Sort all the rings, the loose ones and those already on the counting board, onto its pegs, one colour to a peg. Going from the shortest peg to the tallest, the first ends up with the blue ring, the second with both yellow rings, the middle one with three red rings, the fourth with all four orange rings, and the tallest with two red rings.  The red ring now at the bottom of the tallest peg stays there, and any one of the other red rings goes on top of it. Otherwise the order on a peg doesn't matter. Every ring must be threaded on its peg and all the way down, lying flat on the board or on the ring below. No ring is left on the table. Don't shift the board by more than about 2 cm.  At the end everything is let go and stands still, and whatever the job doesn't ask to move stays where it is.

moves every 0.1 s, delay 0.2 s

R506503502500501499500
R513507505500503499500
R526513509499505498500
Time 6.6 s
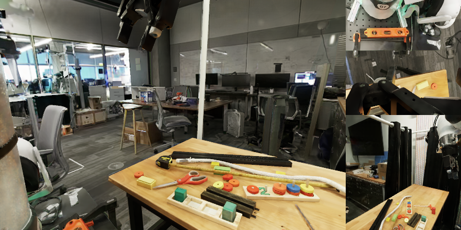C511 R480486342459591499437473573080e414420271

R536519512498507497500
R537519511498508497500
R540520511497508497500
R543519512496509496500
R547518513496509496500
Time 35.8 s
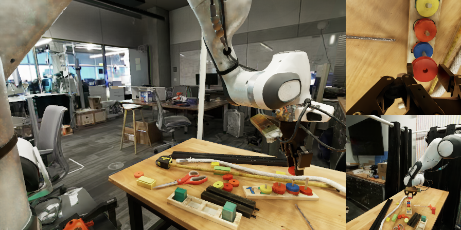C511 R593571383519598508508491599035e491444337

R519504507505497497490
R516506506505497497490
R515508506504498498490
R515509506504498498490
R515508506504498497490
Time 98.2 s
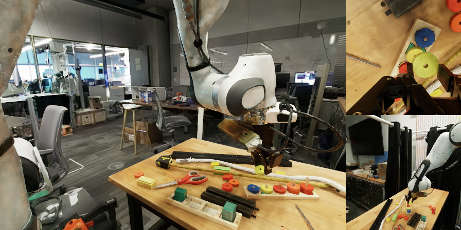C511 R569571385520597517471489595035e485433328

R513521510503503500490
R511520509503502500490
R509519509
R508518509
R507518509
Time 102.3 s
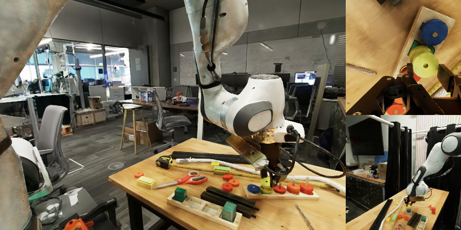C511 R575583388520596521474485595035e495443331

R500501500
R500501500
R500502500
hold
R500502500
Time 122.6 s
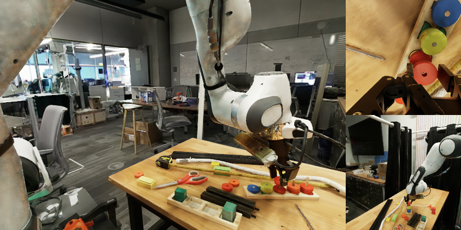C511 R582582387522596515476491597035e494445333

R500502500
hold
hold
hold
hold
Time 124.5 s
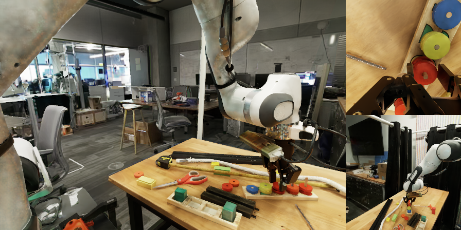C511 R581586386506600507476495597035e497449335

R502500497498501500518
R501500498499501499512
hold
hold
hold
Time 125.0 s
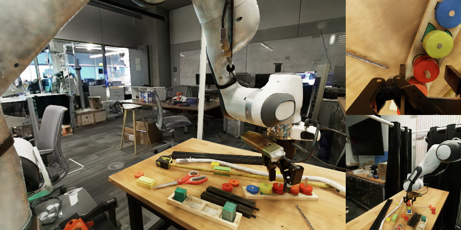C511 R581586386506600506477496597053e497450335

hold
hold
hold
hold
hold
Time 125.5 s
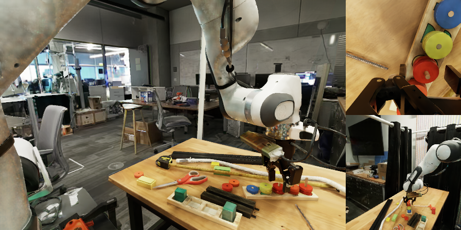C511 R581586386506600505477496597053e497450336

R500493499
R500485499
R498470500500500500508
R495455500500500500508
R478457503499497502505
R461465504498494504500
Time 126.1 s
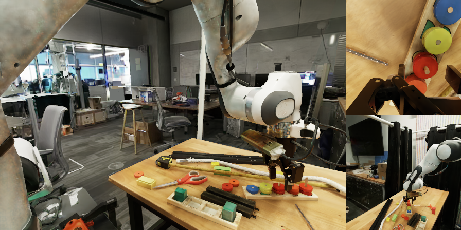C511 R583582386509599506477496597061e495448335

R451477505497493504500
R444487506497492504500
R442492506497492505500
R443494505497492504500
R444494506497492504500
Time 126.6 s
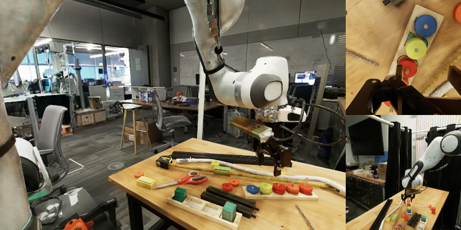C511 R571575391506600504470498595061e489440335

R444493506498492503500
R447492507498493503500
R461492504499495502500
R467496503499495502500
R473500502500496501500
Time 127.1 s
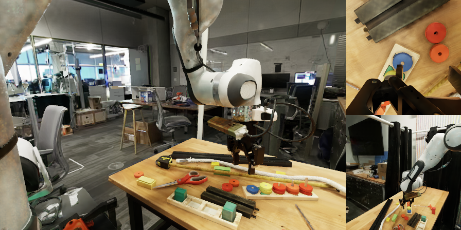C511 R552576395501600500460500592061e483436336

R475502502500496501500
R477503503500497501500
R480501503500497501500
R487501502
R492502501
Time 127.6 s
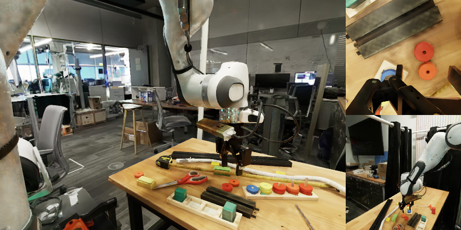C511 R545578396500600499457501590061e481435337

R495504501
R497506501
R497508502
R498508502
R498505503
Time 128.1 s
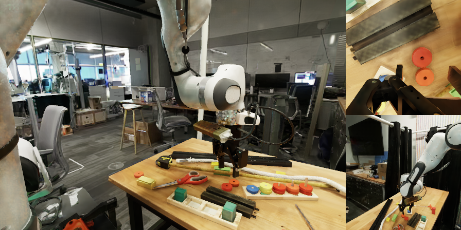C511 R544580396500600499456501590061e481435338

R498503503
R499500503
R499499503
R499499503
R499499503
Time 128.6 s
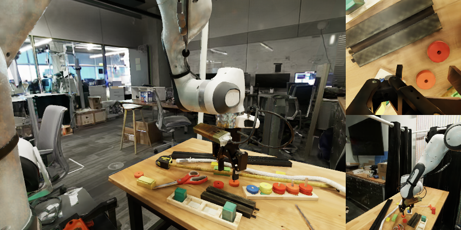C511 R544582396500600499456501590061e481436338

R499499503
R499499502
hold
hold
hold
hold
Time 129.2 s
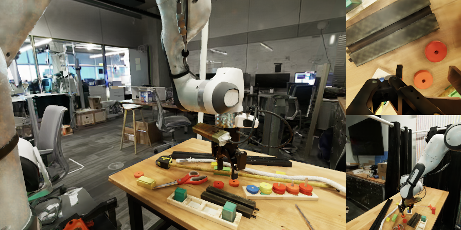C511 R543581396500600500456500590061e481436338

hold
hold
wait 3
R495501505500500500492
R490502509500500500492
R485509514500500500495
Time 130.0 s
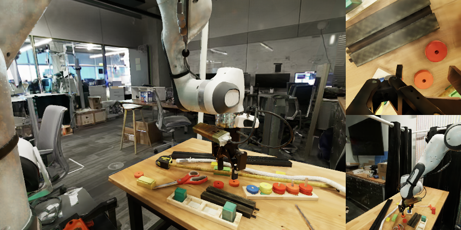C511 R543581396500600500456500590058e481436338

R484514515
R486515512
R491519507
R496520503
R500518501
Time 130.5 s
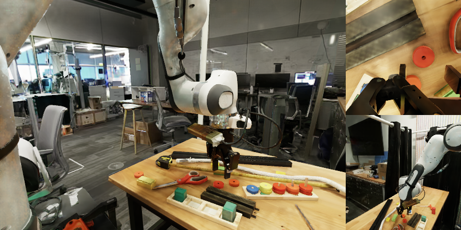C511 R538585401499600500455499589053e481438340

R501516501
R502515501
R502513502
R503514502
R503514503
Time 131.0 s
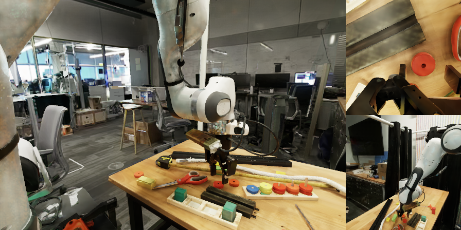C511 R537589400499600500455499589053e483440342

R503514503
R503511503
R503509502
R503506502
R503505502
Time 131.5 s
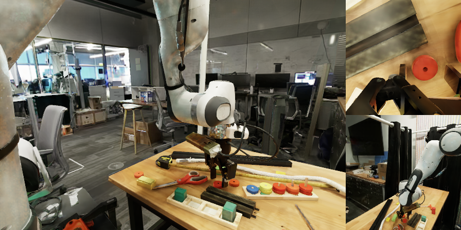C511 R537591401499600500455499589053e483442343

R503504502
R503504502
R502504502
R502504501
R501503500
hold
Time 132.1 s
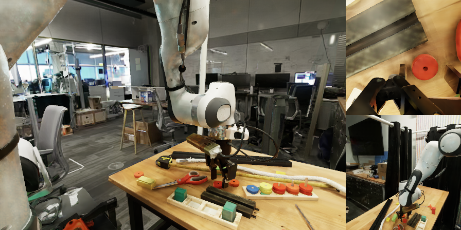C511 R538592401499600500456500590053e484442343

hold
hold
hold
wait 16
R499499500500500500460
R499499500500500500460
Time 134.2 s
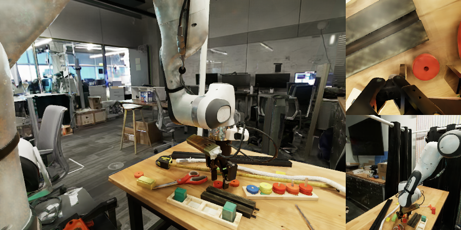C511 R538593401500600500456500590053e484443344

R499499500500500500460
R499499500500500500460
R499499500500500500464
R499499500500500500464
R499499500500500500464
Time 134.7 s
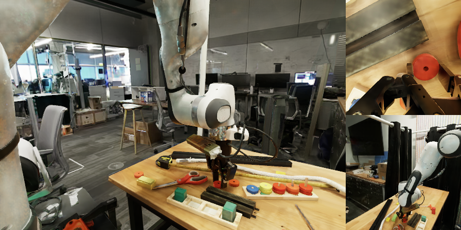C511 R538593401500600500456500590035e483443344

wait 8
R498495498
R497489496
R497475496
R497463496501501499490
R507450493503504497490
R517441488504507495490
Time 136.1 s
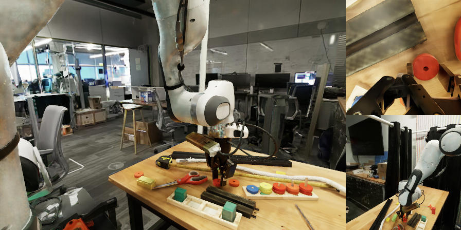C511 R538588401501600501456500590035e482439342

R528454483504508495490
R536471480504508495490
R540488479504507496490
R533499484503505497490
R536504486504504497490
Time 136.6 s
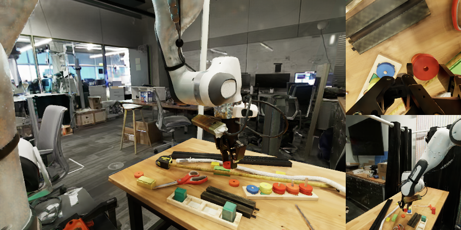C511 R549572397509599506464498593035e478432335

R540505489504503497490
R546506488504503496490
R541507492503502497490
R544508493504502497490
R547508494504502496490
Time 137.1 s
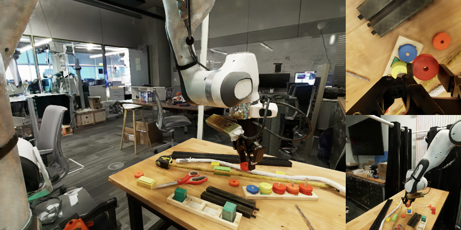C511 R561571390514599509471495596035e481432332

R548508494504502496490
R543509496503501497490
R537512498503501497490
R532515500503500498490
R528517501503500498490
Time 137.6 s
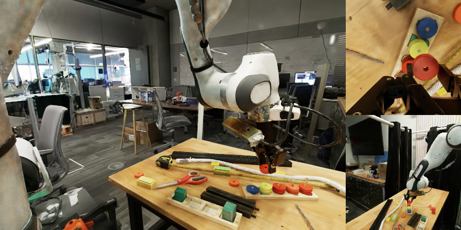C511 R574571385519597512476493597035e486435331

R525517502
R521514504
R516514505
R513515506
R511516506
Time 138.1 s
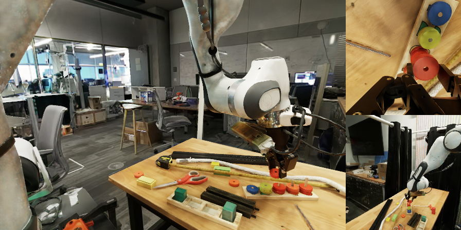C511 R579574384521597513478492597035e489438331

R511518505
R511518505
R511515505
R511512505
R510510505
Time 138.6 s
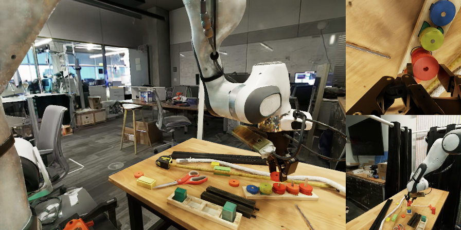C511 R579577384521597513478492597035e491441332

R510508505
R509507504
R506506503
R503503502
hold
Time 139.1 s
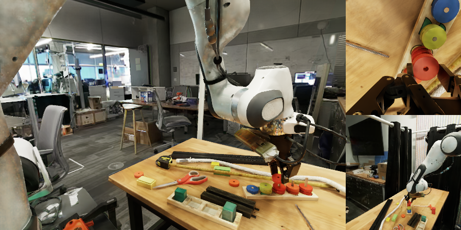C511 R582579385521597514476491597035e493442332

hold
R498498500
R498498499
R498499498
R498499498
R498499498
R498499498
R498499498
R498499498
R499500500
R500502501
R500503501
R501504501
R501505501
R501505502
R501506502
R501505502
R502505502
R502505502
R502505502
R502505502
R503504503
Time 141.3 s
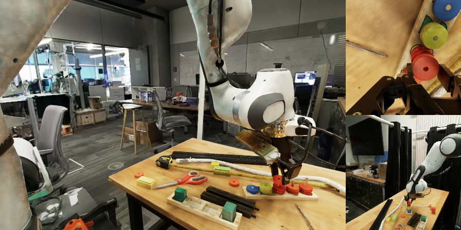C511 R582580386521597515476491597035e494444333

R503503503
R503502503
R503501503
R502501502
R501501501
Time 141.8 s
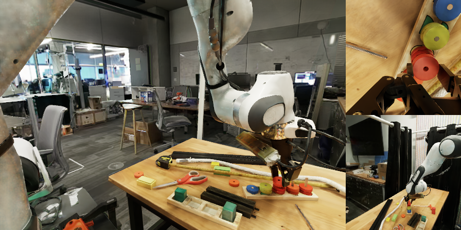C511 R583582386521597515475491596035e495445333

R501502500
R501502500
R501502500
R500502500
R500502500
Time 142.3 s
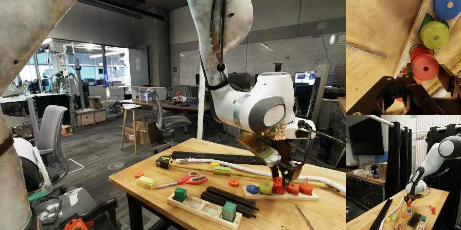C511 R583582387521597515475491596035e495446334

R500502500
hold
hold
hold
hold
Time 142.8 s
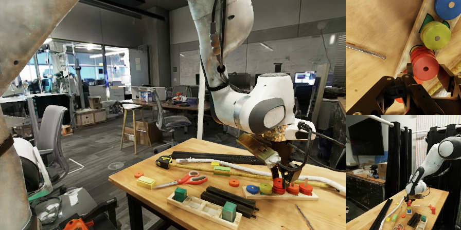C511 R583583387521597515475491596035e496447334

hold
R500500499499500502490
R500501499498500504490
R500502498496500506490
R500502498495500508490
R501502497495501508490
R501502496494501508490
R501503496493501509490
R500504496493501510490
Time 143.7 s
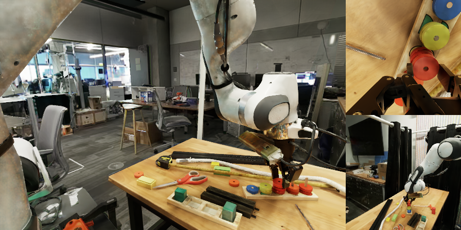C511 R583583387514598511476492597035e496448334

R500503496494501508490
R501503496496501505490
R501503496497501503518
R500502495497501502518
R500501495497501502518
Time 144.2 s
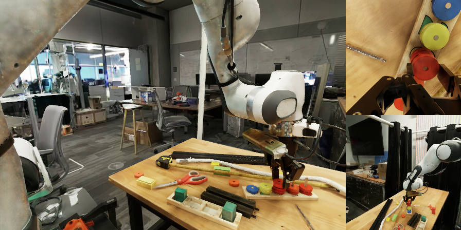C511 R583584387507600507476495597035e497450335

R499500495497501501512
R500499495
R500500496
R500500497
hold
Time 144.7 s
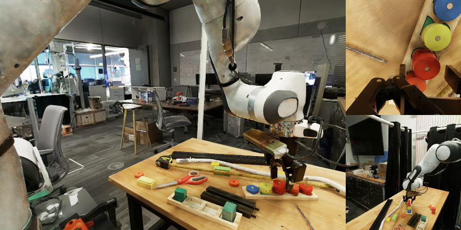C511 R583584386506600506477496597053e497450336

hold
hold
hold
hold
R499491500
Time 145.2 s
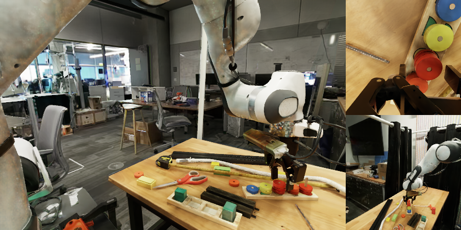C511 R584585386506600504477497597053e497450336

R499483500
R497471501500500500508
R494461502500500501508
R488464503501508501505
R484471504501515501500
R477483504500521502500
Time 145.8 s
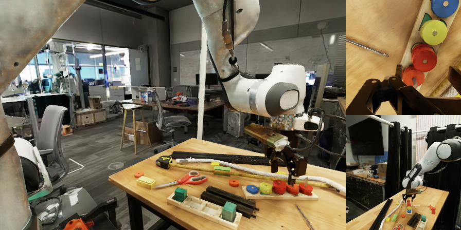C511 R584577387506600504478497598062e495448336

R471492505500524502500
R468496507501526503500
R467497507501528503500
R467496507502528503500
R467495507502529503500
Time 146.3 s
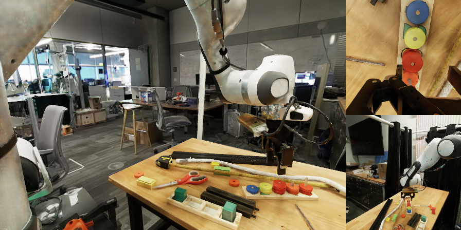C511 R578574391506600501507498600061e490444339

R467495507503529503500
R467495507503529503500
R466495507503529503500
R466495507502529503500
R466496507502528503500
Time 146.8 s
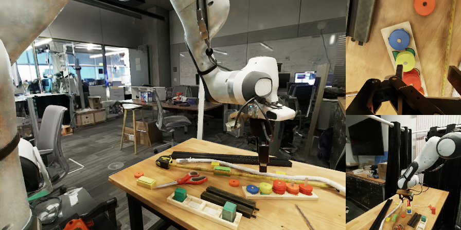C511 R569574396505600499545498589061e484442343

R467496507502528503500
R467496507503529504500
R467496506503529504500
R468496506503529504500
R468497506503529503500
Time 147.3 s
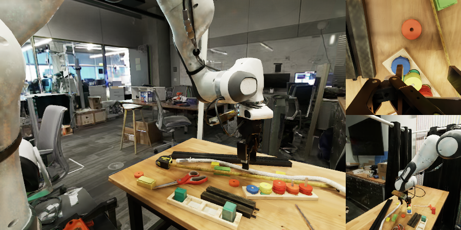C511 R561575400504600498571499571061e478441347

R472502505503525503500
R475505504503520503500
R481506501503514503500
R487508499502509502500
R492509498502505502500
